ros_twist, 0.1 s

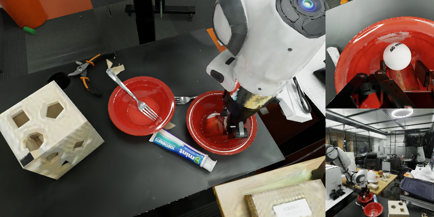R 650 266 29, 0 0 -100, 100 1 0, 49. Camera 865 109 534, -45 -2 -89, -2 100 -1

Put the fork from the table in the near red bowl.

twist: {linear: {x: -0.064, y: -0.082, z: 0.134}, angular: {x: 0.47, y: -0.14, z: -0.15}}
gripper: {position: 0.044}
